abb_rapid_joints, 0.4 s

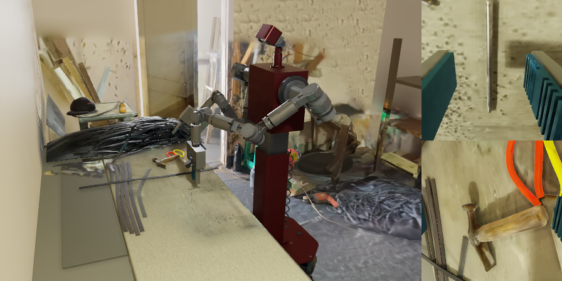R joints 113 -112 60 107 -38 -105 -65, 413 -291 126, 63 -20 -75, -75 12 -65, 74. L joints -140 -108 149 -54 -34 94 -57, 450 99 48, 1 -1 -100, 0 -100 1, 40. Camera 952 1677 842, -32 -88 -34, -94 34 0
T_ROB_R: MoveAbsJ [113.4,-111.8,59.9,106.5,-38.4,-104.7,-65.3], vmax, fine, tool0;
T_ROB_R: g_MoveTo 74.0;
T_ROB_L: MoveAbsJ [-139.6,-107.5,149.4,-53.6,-33.7,94.3,-57.0], vmax, fine, tool0;
T_ROB_L: g_MoveTo 40.0;

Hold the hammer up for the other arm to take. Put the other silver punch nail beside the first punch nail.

T_ROB_R: MoveAbsJ [118.7,-107.5,63.1,100.9,-24.0,-104.2,-43.9], vmax, fine, tool0;
T_ROB_L: g_MoveTo 39.8;
